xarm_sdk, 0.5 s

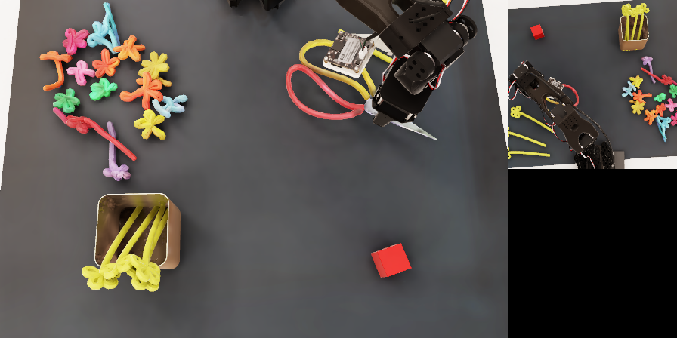R 180 162 36, -2 -3 -100, -89 46 0, 16. Camera 385 14 561, -24 -1 -97, -4 100 0
arm.set_servo_cartesian([180.3, 161.6, 36.5, 179.9, -1.7, -117.6])
arm.set_gripper_position(119)

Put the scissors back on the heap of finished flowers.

arm.set_servo_cartesian([195.9, 97.3, 64.2, 180.2, -1.0, -118.8])
arm.set_gripper_position(0)
